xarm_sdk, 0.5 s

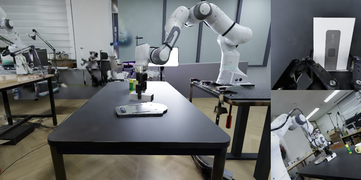R 653 152 26, 0 0 -100, 38 93 0, 65. Camera 670 1098 289, 3 -97 -22, -100 -3 -1
arm.set_servo_cartesian([653.0, 151.9, 26.0, -179.8, 0.0, 157.7])
arm.set_gripper_position(650)

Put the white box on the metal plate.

arm.set_servo_cartesian([652.4, 151.9, 68.9, -179.7, -0.1, 157.7])
arm.set_gripper_position(255)
